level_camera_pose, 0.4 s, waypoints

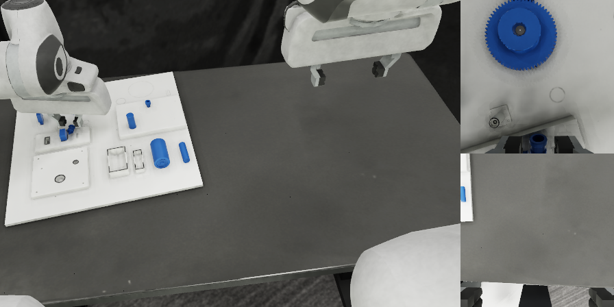R 168 379 490, 2 100 2, 98 -2 19, 78. L -358 658 682, 0 100 0, 100 0 -5, 23. Camera 700, 0 75 66, 100 0 0
R542595373502600502598498519078 L410664421500600500600500495023

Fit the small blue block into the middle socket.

L411667421500600500600500495024
